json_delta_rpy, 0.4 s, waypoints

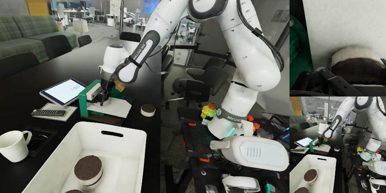R 657 -134 93, 19 -4 -98, 13 99 -2, 79. Camera 429 561 583, -1 -86 -52, -99 -6 13

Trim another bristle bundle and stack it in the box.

{"arm": {"position": {"x": -49.6, "y": 9.9, "z": -1.3}, "rotation": {"roll": 0.8, "pitch": 0.8, "yaw": 0.0}, "grip": 0.44}}
